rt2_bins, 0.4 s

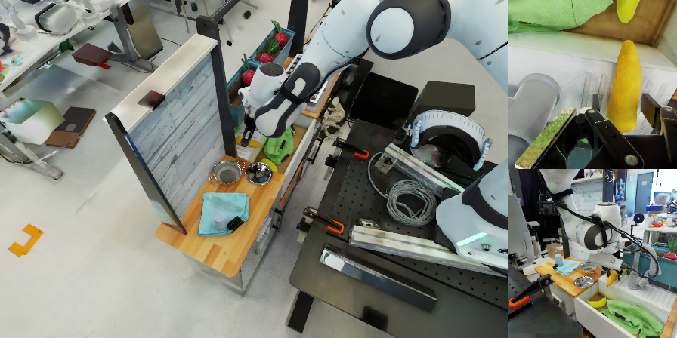R 680 -107 24, 23 5 -97, -22 98 0, 48. Camera 323 494 854, 27 -49 -83, -88 -48 0

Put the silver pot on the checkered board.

0 86 139 171 145 131 49 157
